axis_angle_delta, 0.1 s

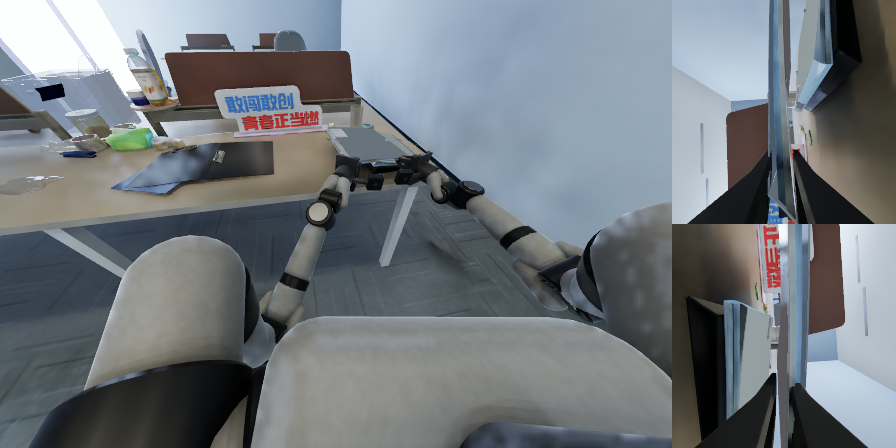R 676 -153 75, 80 60 2, 3 -7 100, 8. L 624 1 90, 92 -38 -5, -2 6 -100, 15. Base. Camera 64 62 383, 69 0 -72, 0 -100 0

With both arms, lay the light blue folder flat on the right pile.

right position: 0.0 0.0 0.0; rotation: -0.40 0.59 0.70 0.1; gripper: 0.0
left rotation: 0.06 -0.75 0.66 0.1; gripper: 0.0
base: 0.7 -0.7 -0.8
